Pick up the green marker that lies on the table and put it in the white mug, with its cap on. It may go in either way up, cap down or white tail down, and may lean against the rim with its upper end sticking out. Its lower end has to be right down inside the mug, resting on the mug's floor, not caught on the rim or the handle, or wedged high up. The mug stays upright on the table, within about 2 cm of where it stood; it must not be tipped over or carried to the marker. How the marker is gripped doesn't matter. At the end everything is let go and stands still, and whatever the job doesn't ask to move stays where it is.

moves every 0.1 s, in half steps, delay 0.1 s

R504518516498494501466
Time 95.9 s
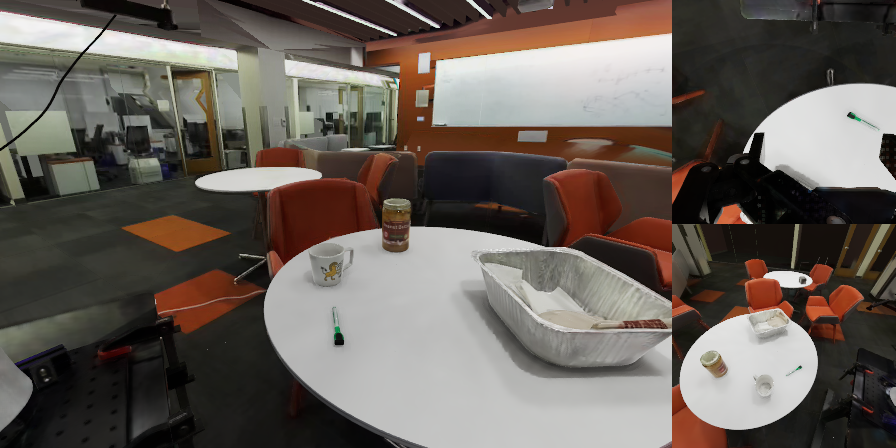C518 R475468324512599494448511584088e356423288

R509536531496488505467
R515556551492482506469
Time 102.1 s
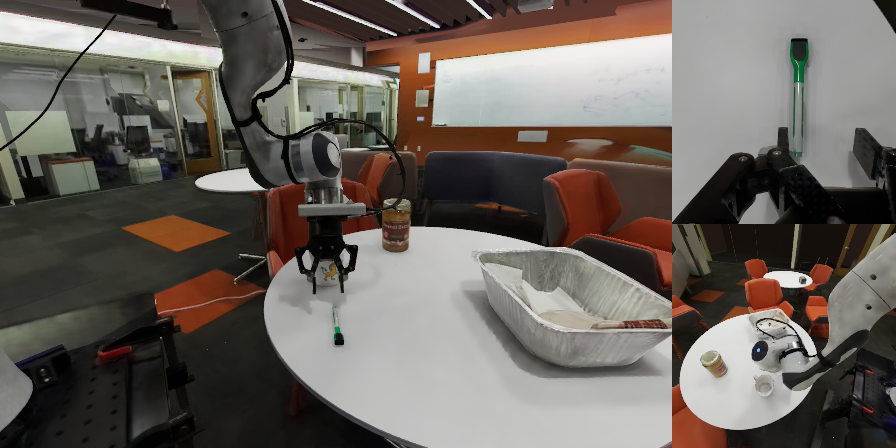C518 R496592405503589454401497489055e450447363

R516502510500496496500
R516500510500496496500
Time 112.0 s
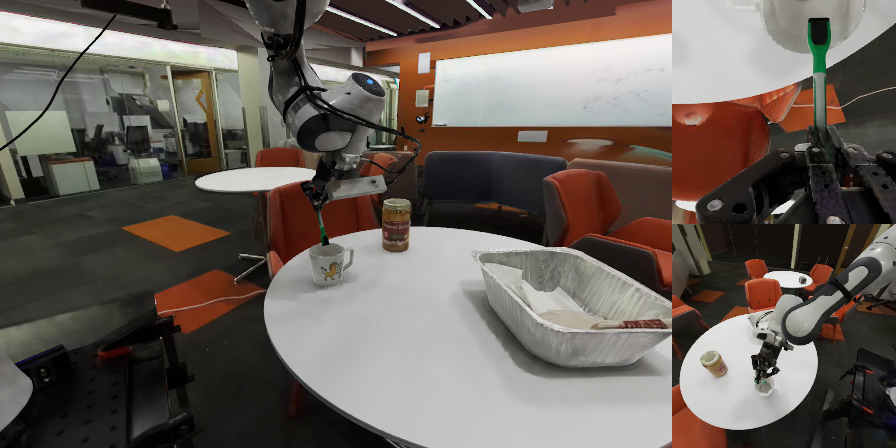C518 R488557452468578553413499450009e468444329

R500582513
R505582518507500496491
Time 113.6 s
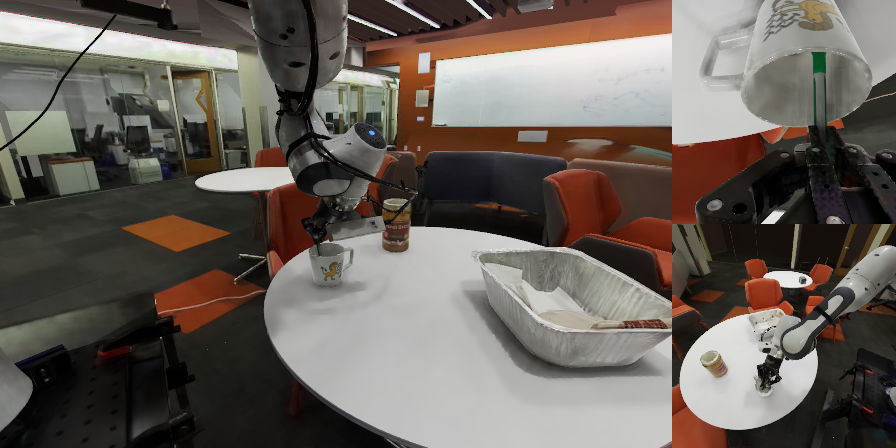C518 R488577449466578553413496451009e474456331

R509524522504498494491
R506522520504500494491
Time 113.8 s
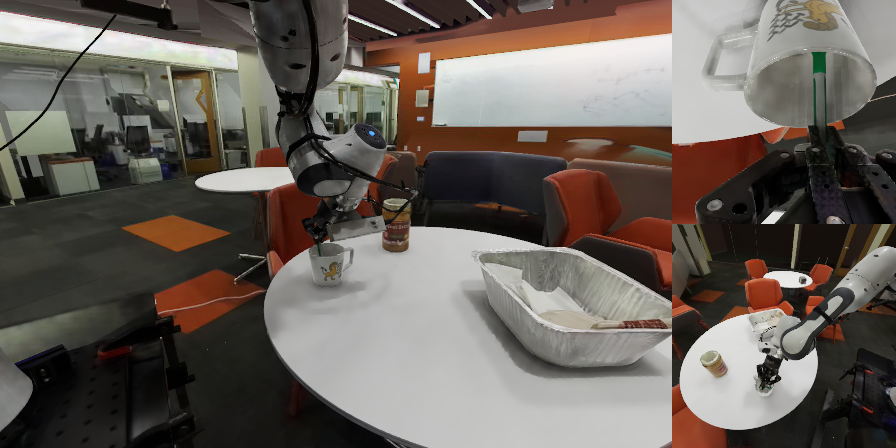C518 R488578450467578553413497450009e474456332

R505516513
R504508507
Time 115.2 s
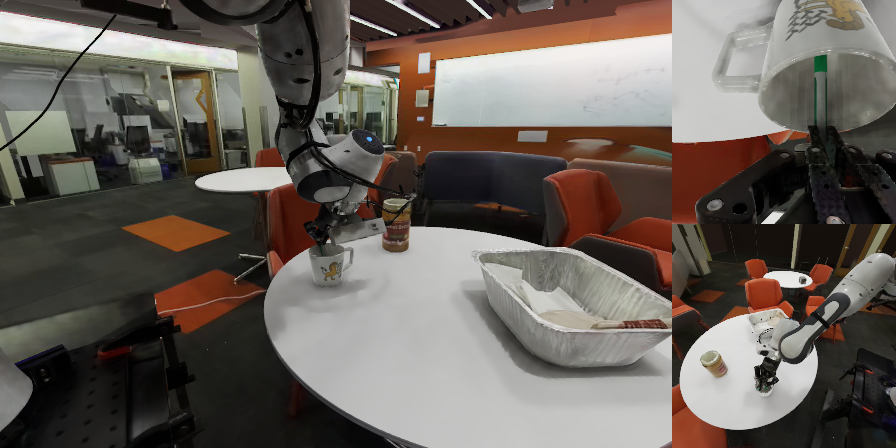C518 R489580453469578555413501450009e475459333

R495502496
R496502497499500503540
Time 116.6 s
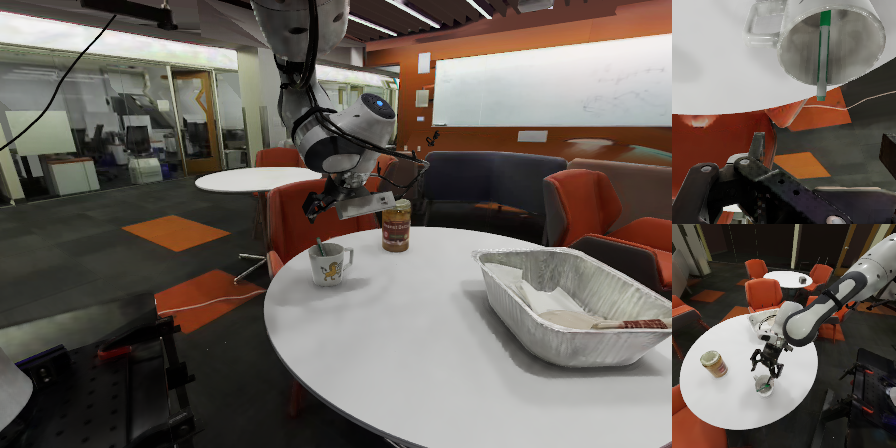C518 R494563450470577556413502450088e472450326

R481482489496500505500
R485486492496500506500
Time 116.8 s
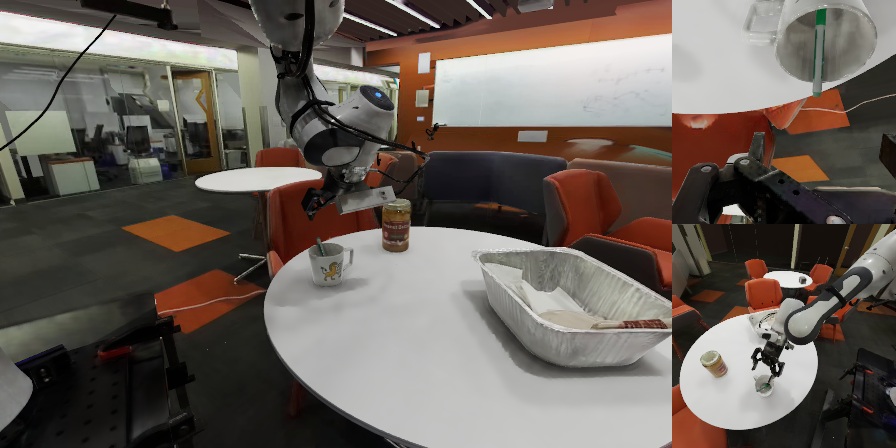C518 R493561449470578555413502450088e471447325

R490484494
R493482495
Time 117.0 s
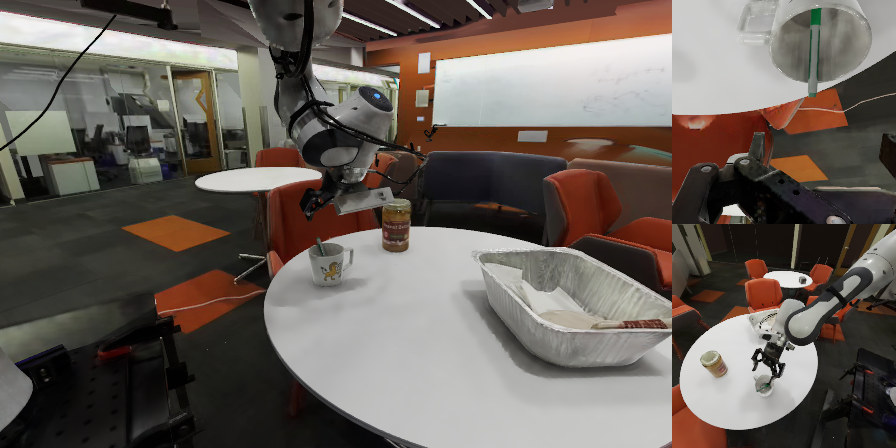C518 R492562449469578555413501450088e471447325

R496484497
R496488497
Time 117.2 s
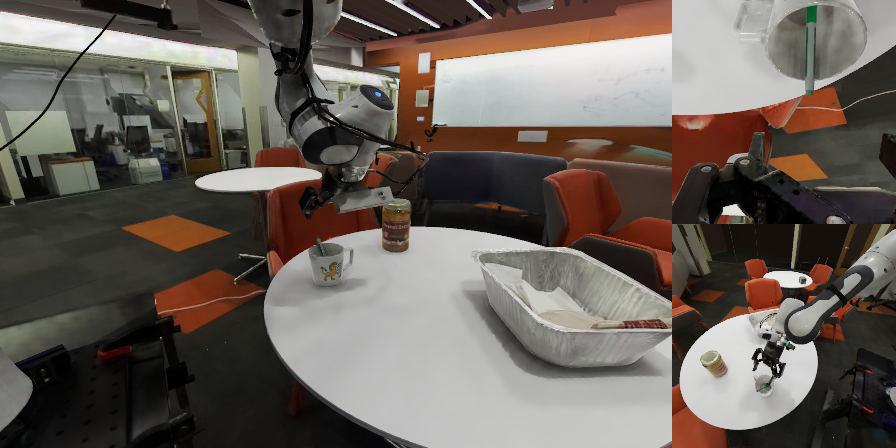C518 R492561448468578555413500450088e471446325

R497496499
hold
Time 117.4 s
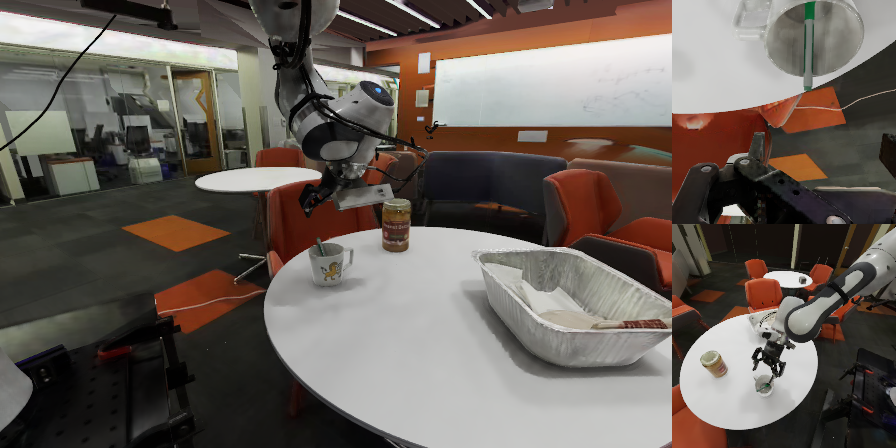C518 R492559448468578554413499450088e470445325

hold
R501504502
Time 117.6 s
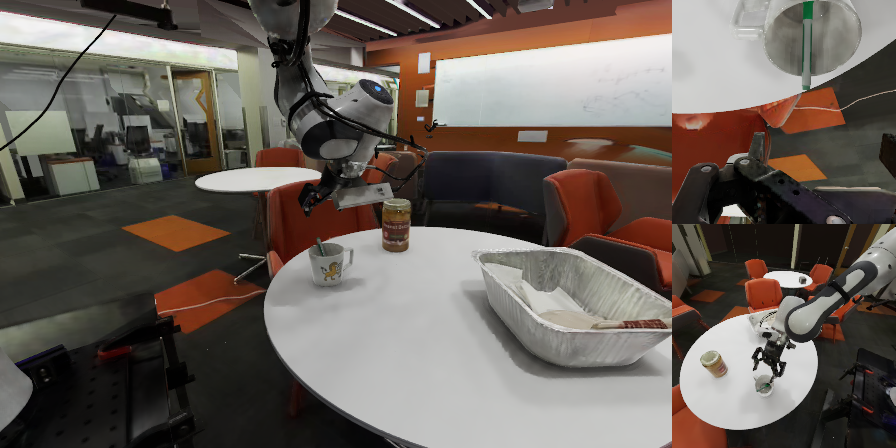C518 R491559448468578554413499450088e470445325

R503504501
R503502501
R503502501
R501502502
R501502502
R501502502
R501502502
R501502502
R501502502
R501502502
R501502502
R501502502
R502502504
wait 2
R502500504
R504500503
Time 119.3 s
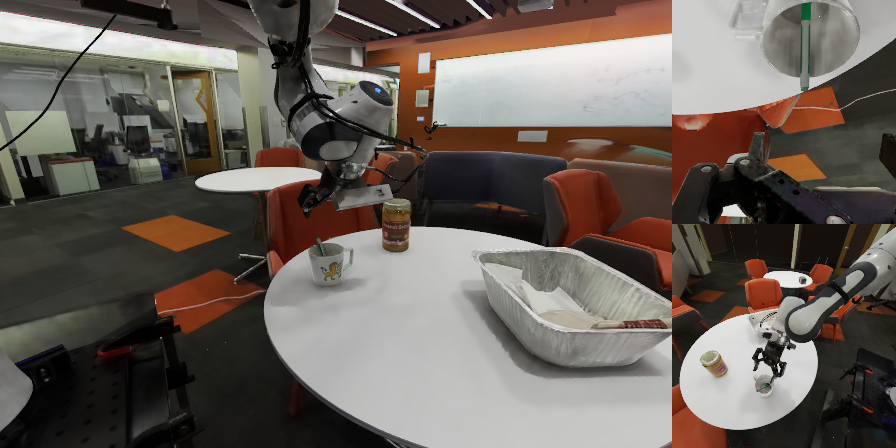C518 R491560448468578554413499450088e470445325

R504500503
R504500503
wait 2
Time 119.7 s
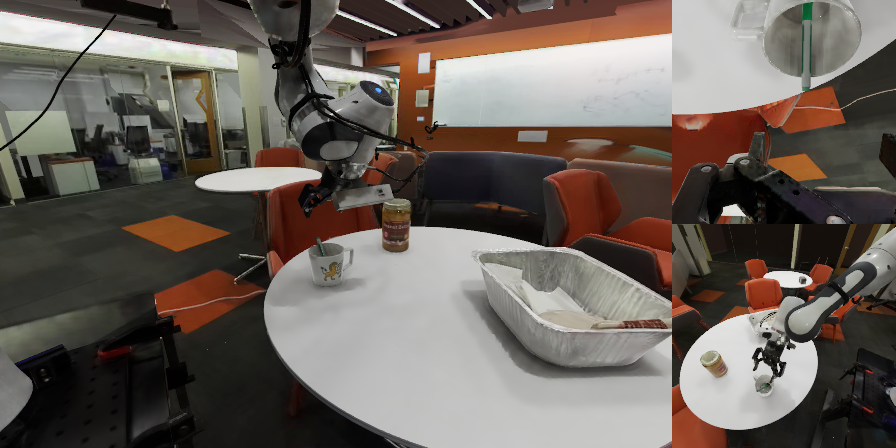C518 R492560448468578554413499450088e470445325

hold
hold
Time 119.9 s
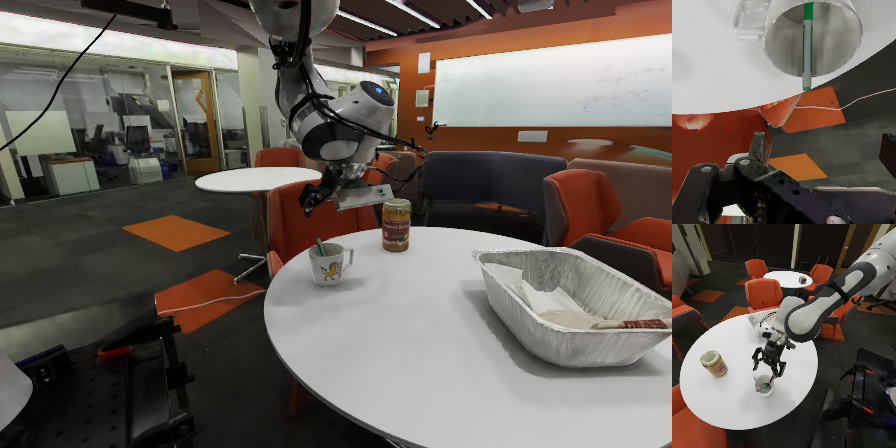C518 R492560448468578554413499450088e470445325

done
